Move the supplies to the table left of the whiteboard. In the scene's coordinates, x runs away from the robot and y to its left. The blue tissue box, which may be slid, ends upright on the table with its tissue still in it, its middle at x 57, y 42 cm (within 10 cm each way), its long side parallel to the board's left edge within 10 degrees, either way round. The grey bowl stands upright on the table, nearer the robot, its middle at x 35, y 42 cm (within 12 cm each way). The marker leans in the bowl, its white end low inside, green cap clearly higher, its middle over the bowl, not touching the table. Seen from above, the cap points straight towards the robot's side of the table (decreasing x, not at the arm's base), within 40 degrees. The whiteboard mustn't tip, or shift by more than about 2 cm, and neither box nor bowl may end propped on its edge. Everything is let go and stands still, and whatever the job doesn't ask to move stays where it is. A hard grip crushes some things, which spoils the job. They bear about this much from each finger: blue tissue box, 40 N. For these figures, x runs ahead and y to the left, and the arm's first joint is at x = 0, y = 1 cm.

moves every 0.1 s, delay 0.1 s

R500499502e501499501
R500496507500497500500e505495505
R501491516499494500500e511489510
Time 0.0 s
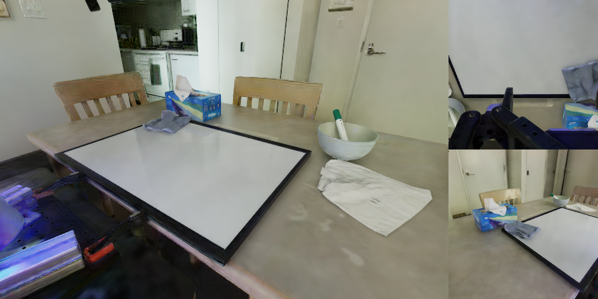C526 R440490384521597510426510566089e372419270

R502485528499490500500e518482518
R504478540498486500500e527474528
R507474552498482500500e535468539
R510473563497479500500e542464550
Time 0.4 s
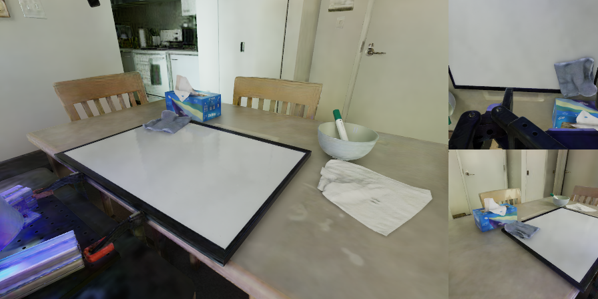C526 R439485392521597513419510558089e376415274

R513474574496477500500e549462561
R515477584495475500500e554463572
R517482594495474500500e557467583
R519489602495472499500e559474593
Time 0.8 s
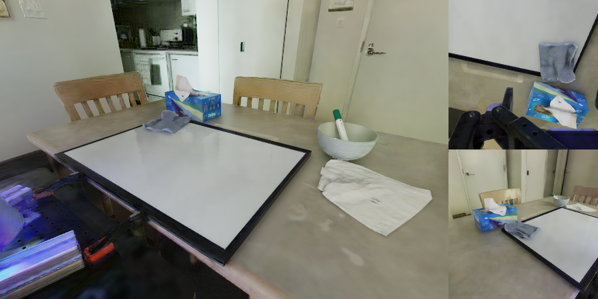C526 R441478412518597516408511538089e387407289

R520497609495471498500e558483601
R521506614494471497500e557494607
R520516618494471497500e553505612
R518526621495470496500e548518616
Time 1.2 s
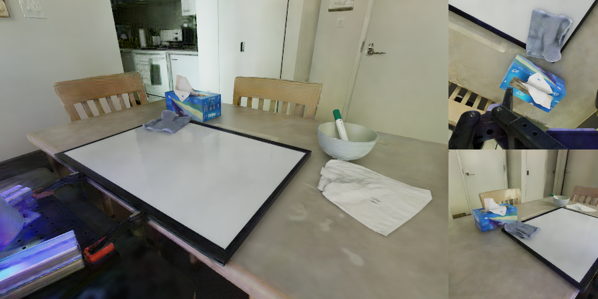C526 R444478441516597518402514510089e401403313

R517537621495470494500e542530616
R514547618495470493500e535543614
R511556614495471492500e528554610
R507563609495471491500e521564605
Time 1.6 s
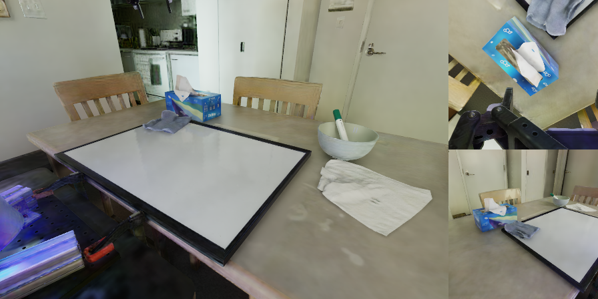C526 R446492472515597518404518481089e411411342

R504568602495472490500e515572597
R500572594496473490500e508578588
R497574585496474490500e503582578
R495573575497475489500e499583568
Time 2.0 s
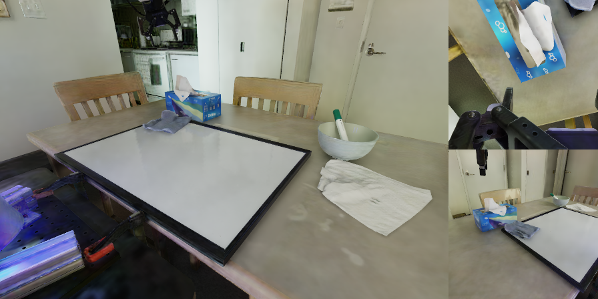C526 R444514496517597517414523455089e415428366

R493570566497476489500e495583557
R491565557498477489500e493580547
R491559549498479490500e492575538
R492550541499482491500e492568530
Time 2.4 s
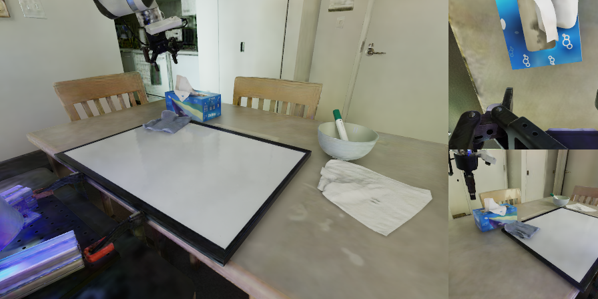C526 R439537510522596517428528437089e414448381

R494540534500485492500e493559523
R497529528500488493500e494548516
R500517521501491494500e496536511
R503506516501494496500e498524507
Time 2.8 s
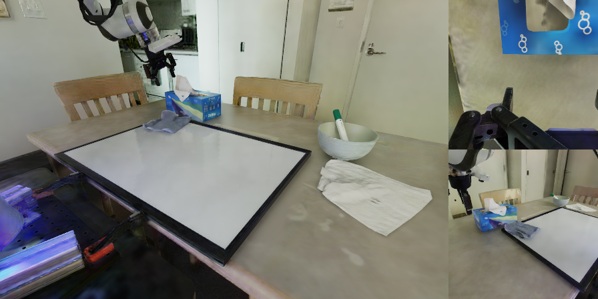C526 R436550516524595518437530428089e412460386

R504498512501496497500
R505494510501497497500
R505494508501497498500
R504496506500498498500
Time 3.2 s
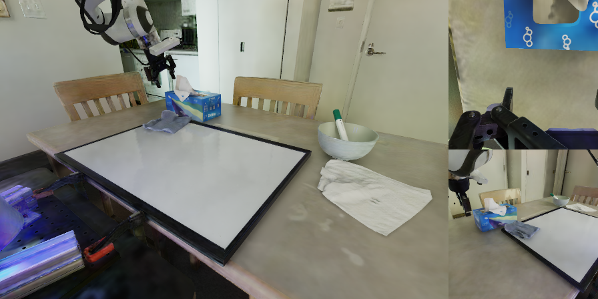C526 R436550518525595520439531427089e411464387

R503497505
R503498504
R502499502
hold
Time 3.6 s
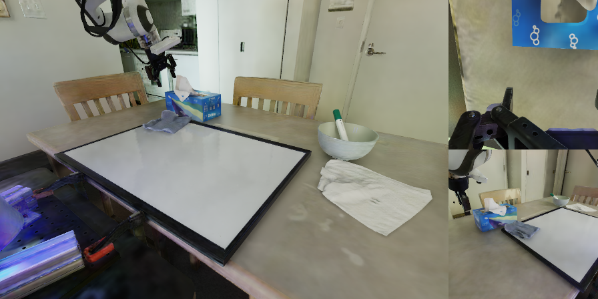C526 R437549519526595520440532426089e411465388

hold
hold
hold
hold
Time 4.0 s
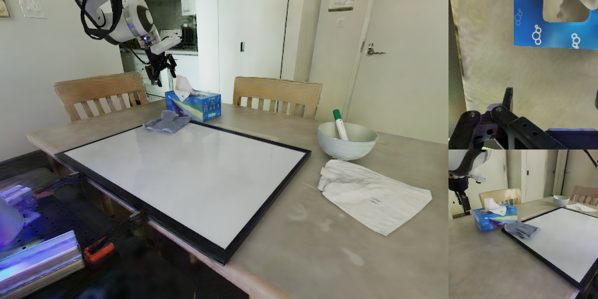C526 R437549520526594520441532426089e411467388

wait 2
R503512499
R505524499
R509536499
R511544501501499500500
R515539501
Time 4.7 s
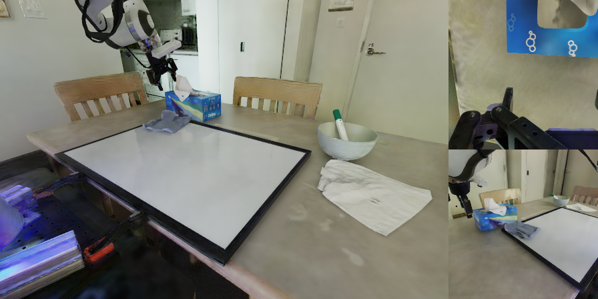C526 R438557518527595518441530425089e412469389

R518532499503499501500
R520520495503499501500
R521510491503499501500
R523504484
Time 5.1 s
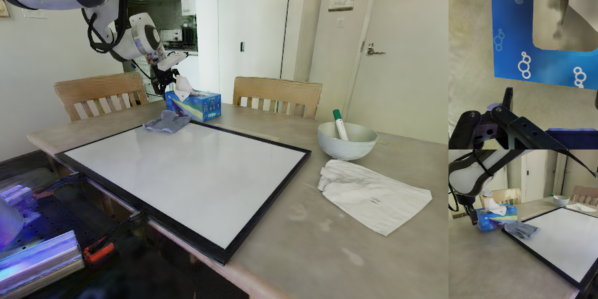C526 R444566517527594519441532426089e414473389

R524500477
R526496471
R528494466
R528493463
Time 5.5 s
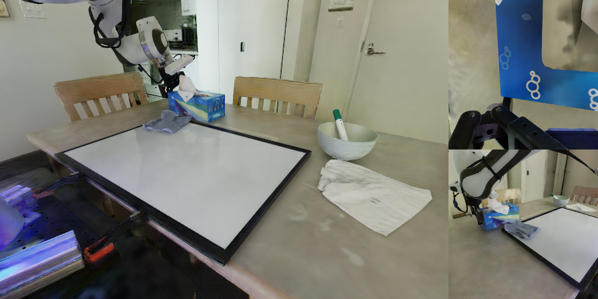C526 R453567513527594521442533426089e418468387

R526493462
R521494465
R515494468
R506486476
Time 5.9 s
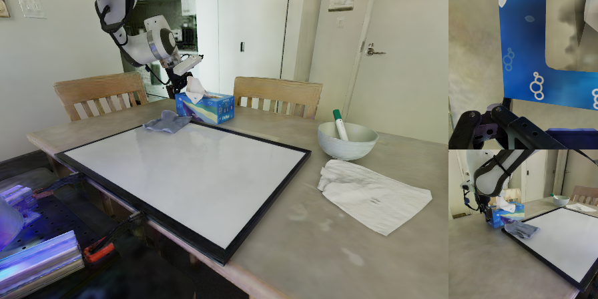C526 R461567507527594520441533426089e421462385

R498478483
R492460488500501502500
R488446489500502503500
R484431488499503504500
